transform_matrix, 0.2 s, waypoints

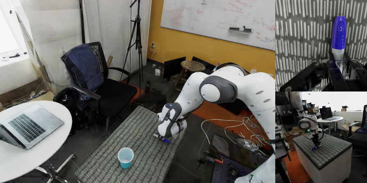R 482 -185 12, 0 0 -100, 0 100 0, 20. Camera 360 471 951, 38 -68 -62, -85 -52 6
matrix: -1.000 -0.002 -0.003 0.482 -0.002 1.000 -0.004 -0.185 0.003 -0.004 -1.000 0.012; gripper: 0.020

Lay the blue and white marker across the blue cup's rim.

matrix: -1.000 -0.001 -0.008 0.480 -0.001 1.000 -0.001 -0.184 0.008 -0.001 -1.000 0.031; gripper: 0.000
